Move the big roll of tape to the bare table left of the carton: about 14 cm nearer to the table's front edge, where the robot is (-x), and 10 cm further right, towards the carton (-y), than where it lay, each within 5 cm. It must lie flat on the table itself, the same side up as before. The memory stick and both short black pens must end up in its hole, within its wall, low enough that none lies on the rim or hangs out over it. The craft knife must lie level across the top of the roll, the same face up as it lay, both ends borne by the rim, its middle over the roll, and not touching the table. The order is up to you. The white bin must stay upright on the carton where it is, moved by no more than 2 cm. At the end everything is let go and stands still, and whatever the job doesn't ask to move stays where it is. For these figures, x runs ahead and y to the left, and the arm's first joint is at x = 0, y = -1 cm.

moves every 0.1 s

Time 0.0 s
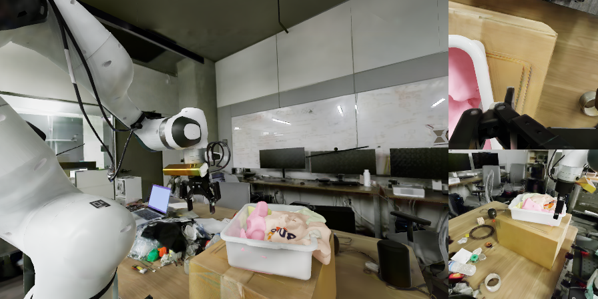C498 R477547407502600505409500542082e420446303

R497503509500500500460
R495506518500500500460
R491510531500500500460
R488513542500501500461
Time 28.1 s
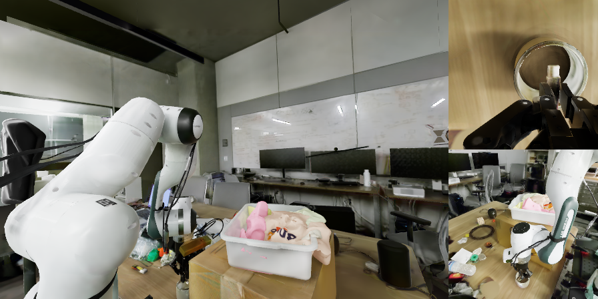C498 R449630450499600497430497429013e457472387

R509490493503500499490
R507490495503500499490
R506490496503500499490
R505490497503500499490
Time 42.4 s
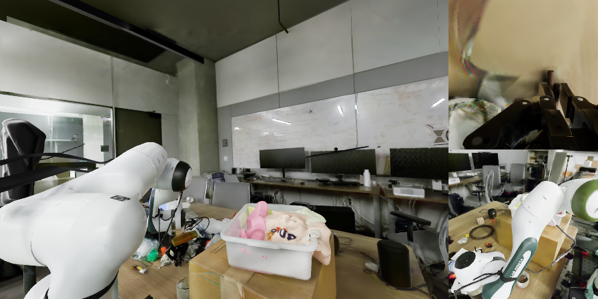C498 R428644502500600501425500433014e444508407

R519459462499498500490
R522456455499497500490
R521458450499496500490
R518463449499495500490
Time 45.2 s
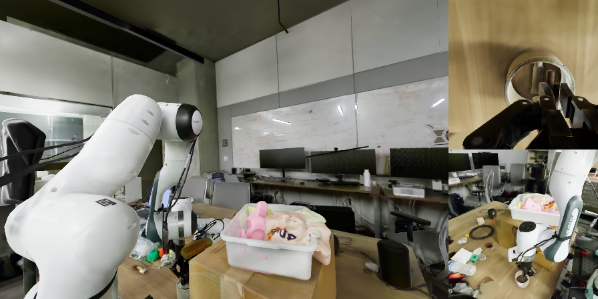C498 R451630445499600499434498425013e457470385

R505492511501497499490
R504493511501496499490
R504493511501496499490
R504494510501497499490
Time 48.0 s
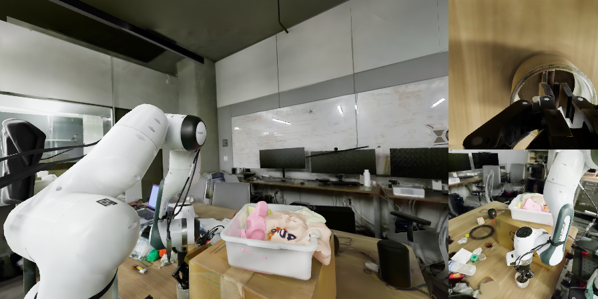C498 R452638447499600498437497422013e459477390

R500508505502501498490
R500505505503501499490
R501504505503501499490
R501502504503501499490
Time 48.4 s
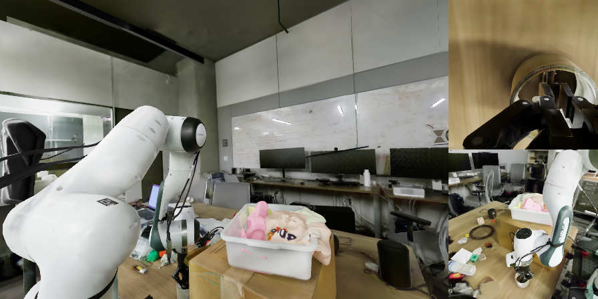C498 R452640448498600498437498422013e459478391

R502502504
R501501504
R501501504
R501501502
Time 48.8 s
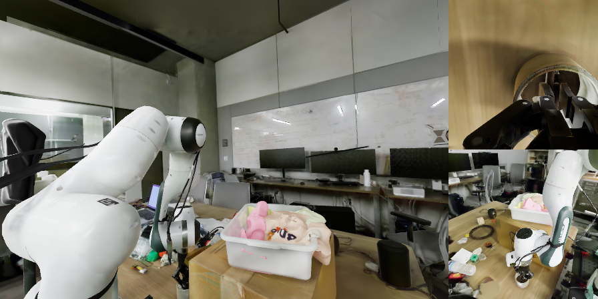C498 R452640449499600500437499423013e458479391

hold
hold
hold
hold
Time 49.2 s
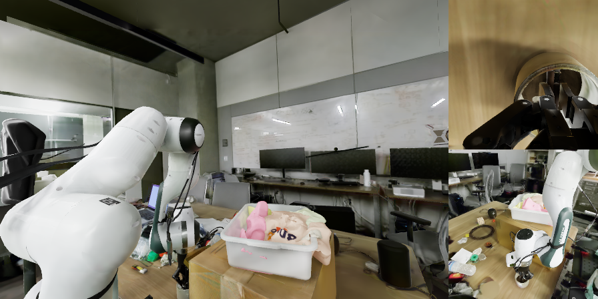C498 R452640449500600500436500423013e457479392

hold
R500499499499500500514
R500499499500500500510
R500499499499500500510
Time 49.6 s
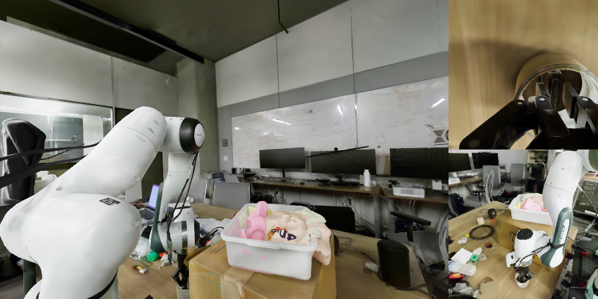C498 R452640449500600500436500423022e457479392

hold
hold
hold
hold
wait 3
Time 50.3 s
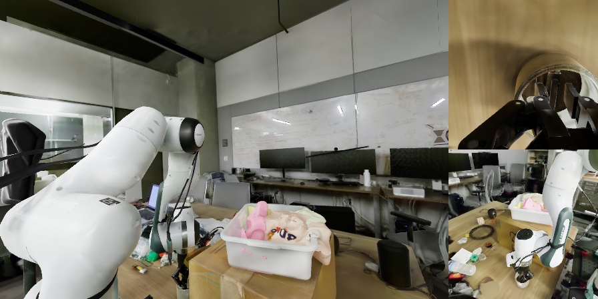C498 R452640449500600500436500423023e457479392

hold
R499489500
R500479501
R497459504
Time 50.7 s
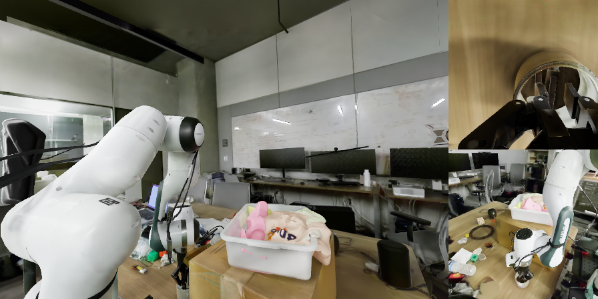C498 R452638449500600500436500423023e457477391

R493442504
R481449508
R471463511500498500500
R463479514
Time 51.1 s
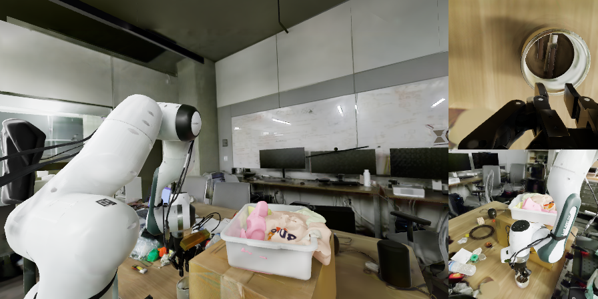C498 R447625454500600500437501422023e456470385

R469493510
R468500514500499501500
R467503520500499500500
R463505526500499500500
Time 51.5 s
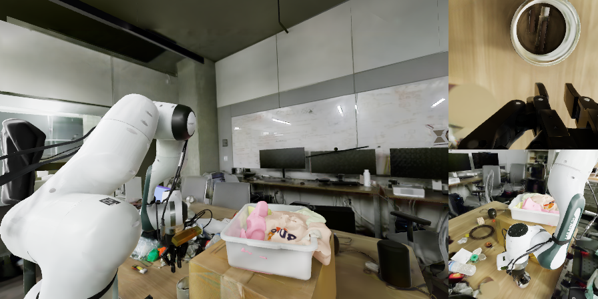C498 R437623458501600500439501420023e451469386

R468507523
R466509525499499501500
R465511526
R461511529500499502500
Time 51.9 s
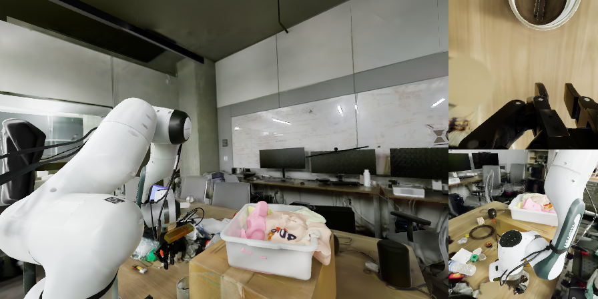C498 R427623464501600500441501419023e447472390

R468511524
R466511525500499501500
R464511526
R460511530499499501500
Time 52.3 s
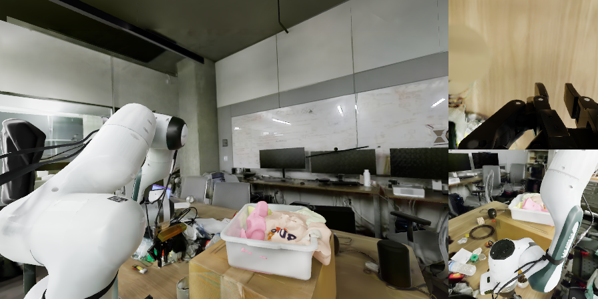C498 R418624470501600501443501418023e443475393

R466511525
R465512525
R464513526499499501500
R460513529
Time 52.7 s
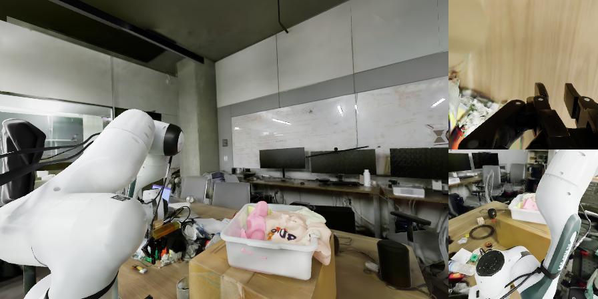C498 R408624477501600500445501416023e439480397

R466513524
R464513525500499501500
R463514526
R459514529499499501500
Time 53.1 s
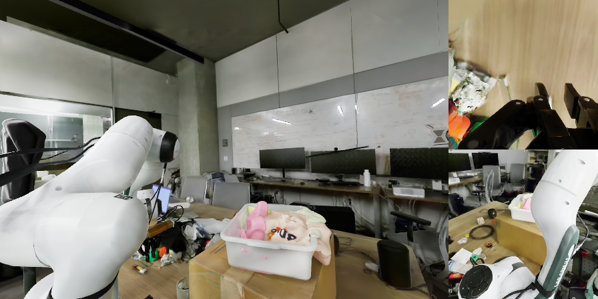C498 R398625483501600501447501415023e434485400

R466513524
R467516524499499502500
R470519522
R472520521
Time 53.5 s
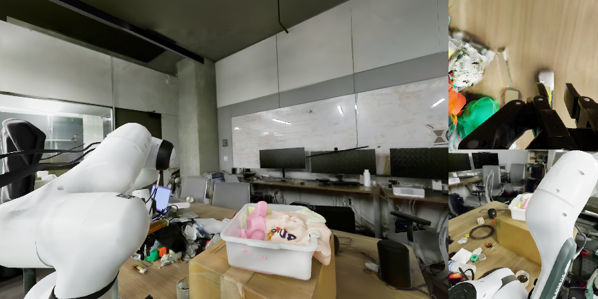C498 R389626489501600501448501414023e430491402

R474520518499499501500
R476519516
R482516512
R486517509
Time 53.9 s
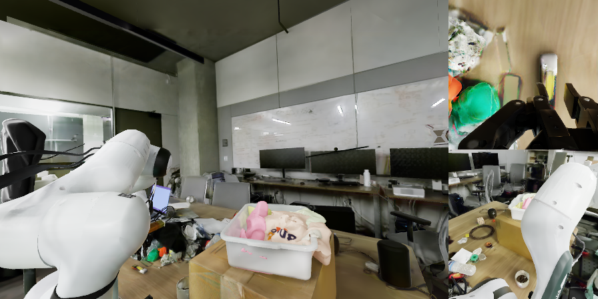C498 R384628493501600501449501414023e427496404

R490518506
R491519505
R492520504
R491520504
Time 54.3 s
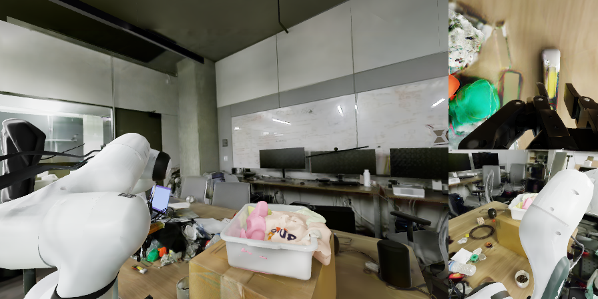C498 R382631494501600500449501414023e426499405

R491520504
R492517504
R494514503
R495512502
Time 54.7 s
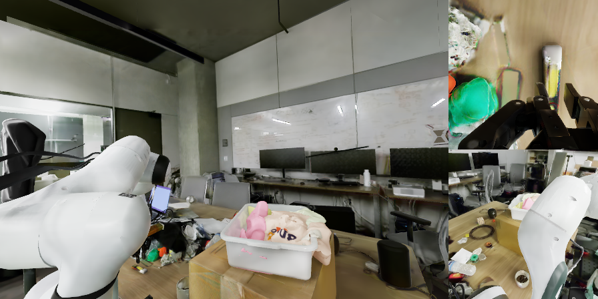C498 R381633495501600500449501414023e425502406

R496511501
R497510500
R497510500
R497509500
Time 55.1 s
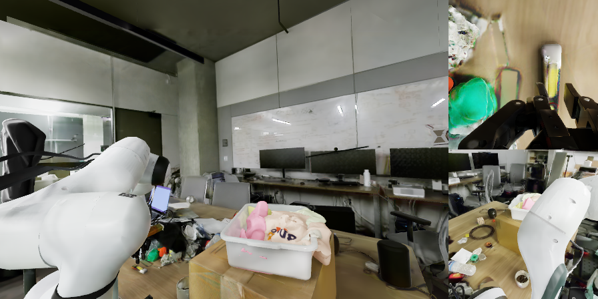C498 R380634495500600500448500414023e424503406

R499507501
R500504502
R501501502
hold
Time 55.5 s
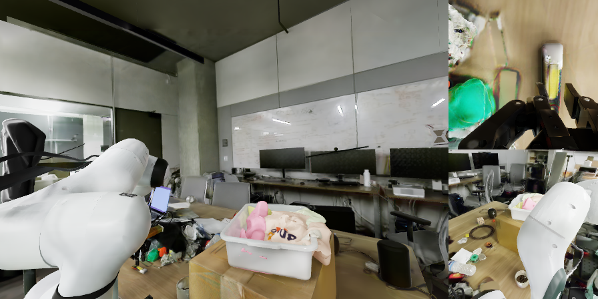C498 R380636495500600500449500414023e423504406

hold
hold
hold
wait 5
R498506498500500501522
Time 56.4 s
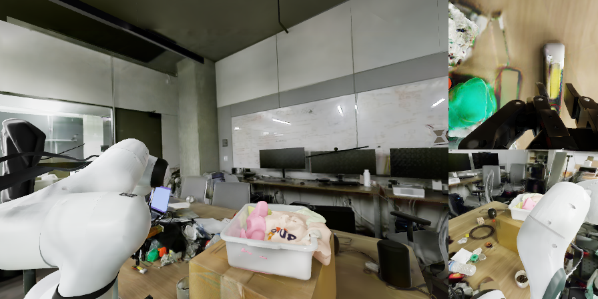C498 R380636495500600500449500414025e423505406

R497511498500500501522
R496512498500500501519
R496514499501500501510
R495514501
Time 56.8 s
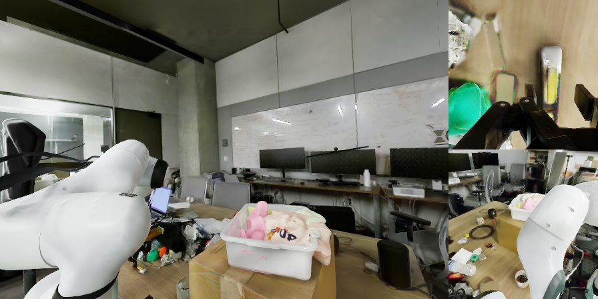C498 R380638494500600499449499414045e423506407

R495513503
R496513504
R497512505
R498511506
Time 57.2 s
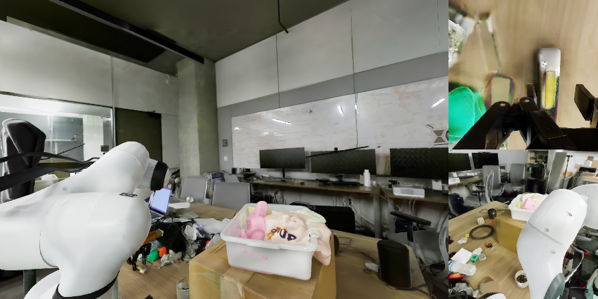C498 R380641493500600499449499414045e423507407

R498510506
R498509506
R497508506
R497506507
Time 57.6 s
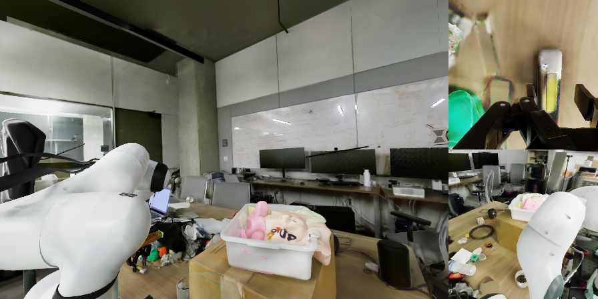C498 R380643493500600498449499414045e423509407

R497506507
R498505507
R498504506
R498504506
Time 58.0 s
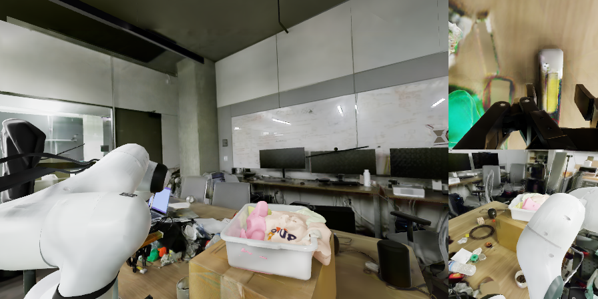C498 R380643494500600499449499414045e423509407

R498504505
R498504504
R499503503
R500502502
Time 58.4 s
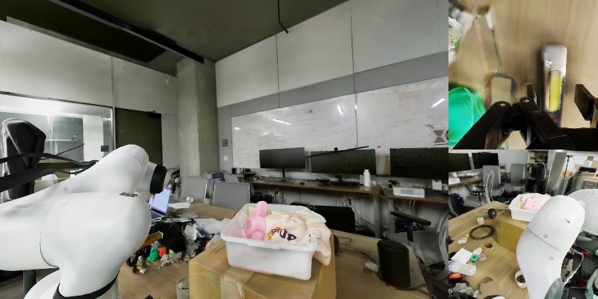C498 R379644494499600500449500414045e422510407

hold
hold
hold
hold
hold
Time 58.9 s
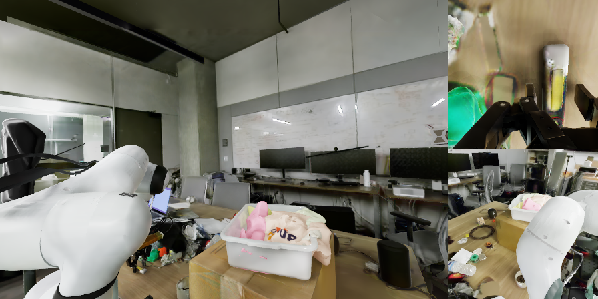C498 R379644495499600500449500414045e422511407

R500499499500499499460
R500499499500499499460
R500499499499500499460
R501499499499500500467
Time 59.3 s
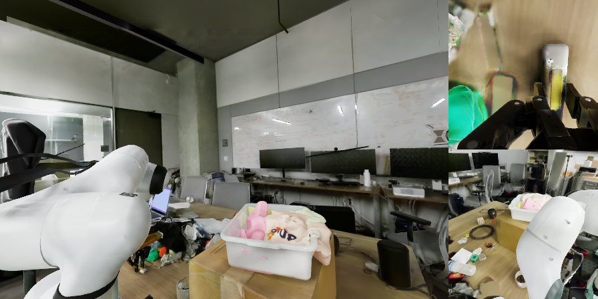C498 R379644495500600501449500414025e422511407

R501499499499500500475
R501499499499500500475
R501499499499500500475
hold
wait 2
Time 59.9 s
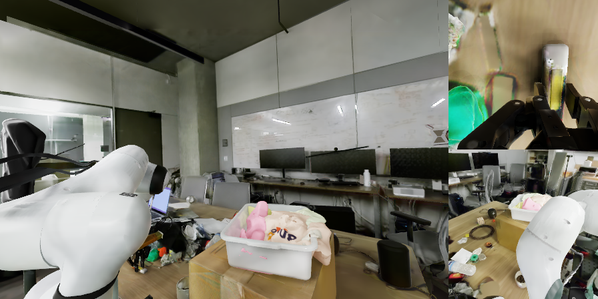C498 R379644495500600500449500414024e422511407

hold
R500489499
R500478499
R514467489
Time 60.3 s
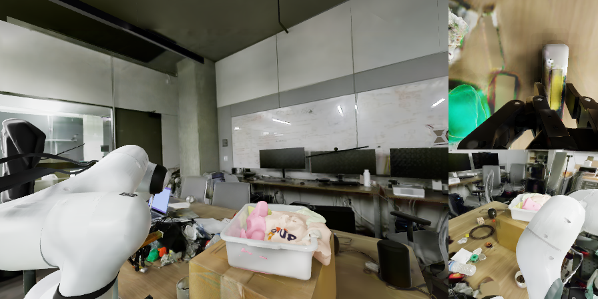C498 R379642496500600501449501414024e423509407

R529457479
R540461468
R545468461
R544476457
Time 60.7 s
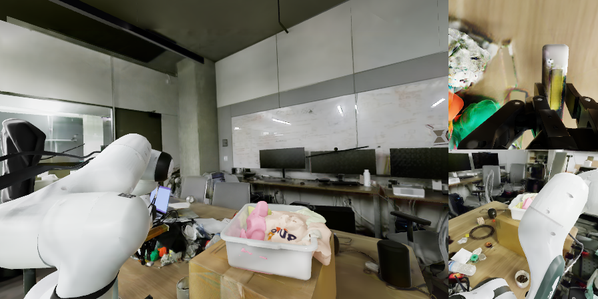C498 R390634492501600499449500414024e428499405

R532484462
R530486462
R530485463
R534484463
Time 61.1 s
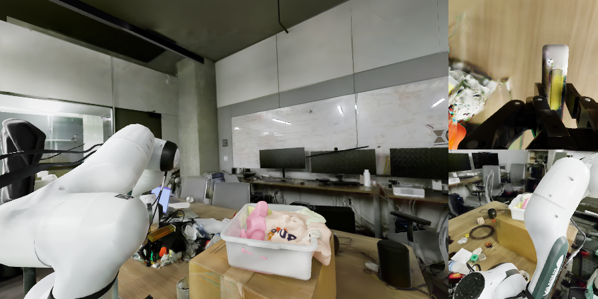C498 R401632484501600498449499414024e434491402

R529484468
R532483468
R533483467
R536482466
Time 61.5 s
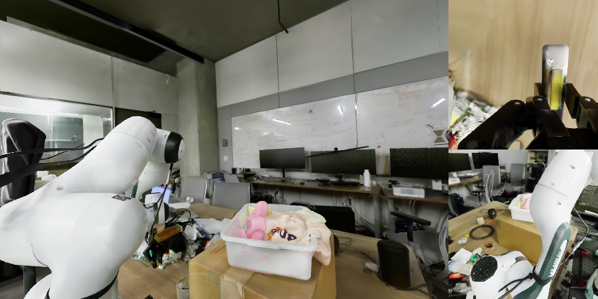C498 R411630477500600498449498414024e440484399

R530484470
R532484470
R533485469
R536485467503499501490
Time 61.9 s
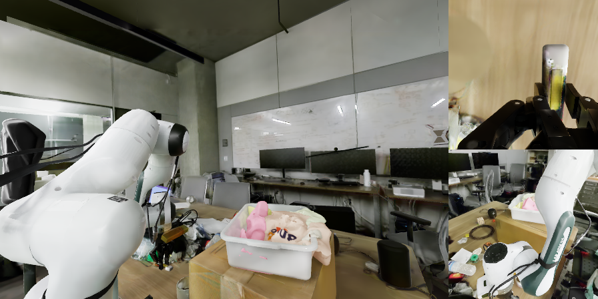C498 R421628471500600497449498414024e445479395

R530486471503499500490
R532489471503499500490
R533491470
R537492468503499501490
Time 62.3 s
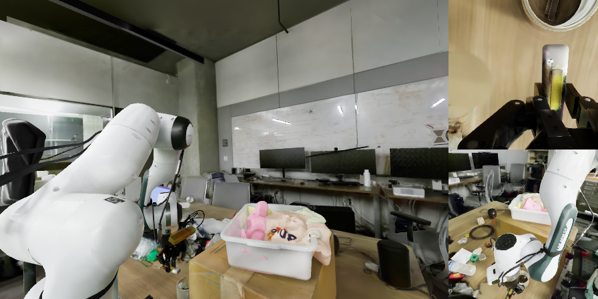C498 R431627464501600497449498414024e449475392

R531492473503500501490
R531493473503500501490
R528493475503500500490
R525494477503499500490
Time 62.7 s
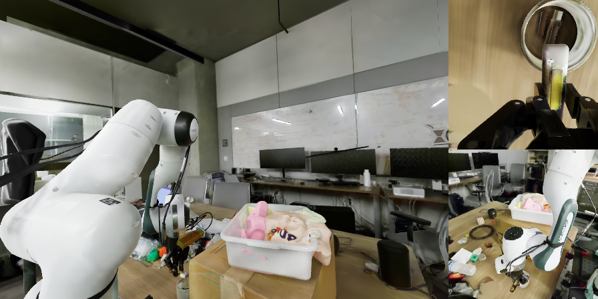C498 R441628457500600497448498414024e453473389

R522493479503499500490
R518493482503499501490
R512492487503499501490
R510492489503499501490
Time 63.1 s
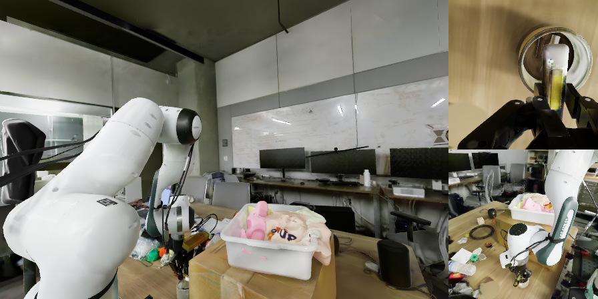C498 R447629453500600497449498414024e456472387

R508492490503499500490
R507492490504499500490
R507492490504500500490
R508492490503500501490
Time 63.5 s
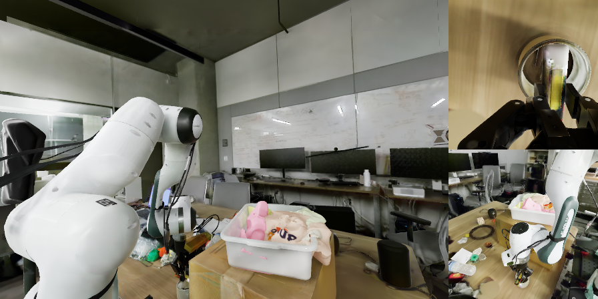C498 R449629451500600497449498414024e457472387

R508492491503500501490
R508492492503500501490
R504491494503499501490
R501491495503499501490
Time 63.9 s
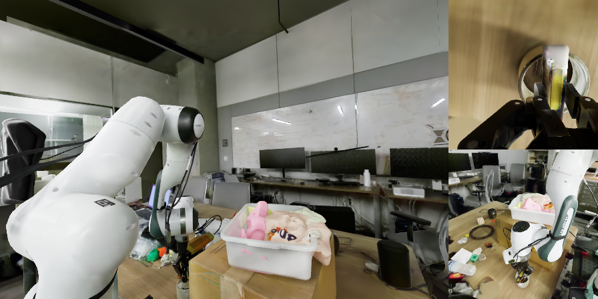C498 R452630450500600497449498414024e458472386

R499491496503499500490
R498491496503500500490
R498491496503500500490
R498491497504500500490
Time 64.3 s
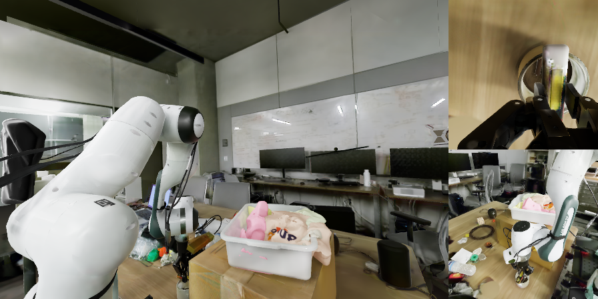C498 R452629450500600498449498414024e458471386

R499491497
R500493497
R501496498
hold
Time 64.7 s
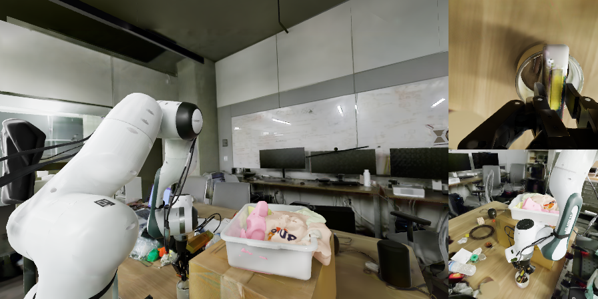C498 R452627449500600500450500413024e457469384

hold
R500502501
R500503501
R499503501
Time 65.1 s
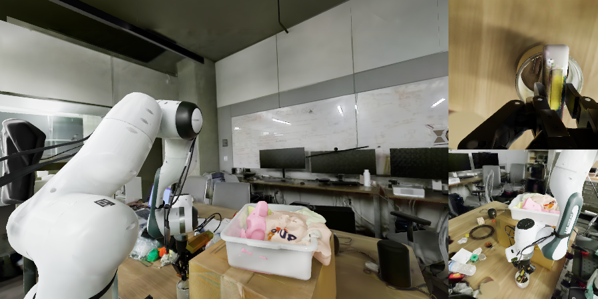C498 R452627449500600501449501414024e457469384

R499503501
R499502502
R499502502
R499502502
R499502502
R499506501
R499509501
R500510502
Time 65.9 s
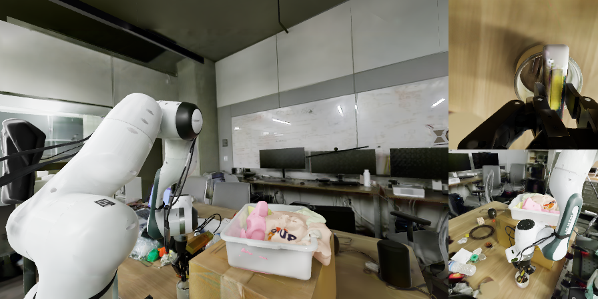C498 R451628448500600500449500414024e457469384

R501510502
R501509504
R502508504
R502507505
